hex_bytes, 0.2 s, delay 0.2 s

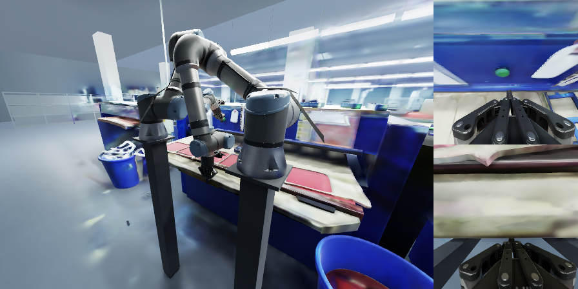R -51 466 757, 0 100 0, 80 0 -60, 1. L 46 204 1350, 38 78 50, 80 0 -61, 2. Camera 488, 0 30 95, 100 0 0

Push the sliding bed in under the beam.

A557FA801800800800FCA7F8805805800800800FFF
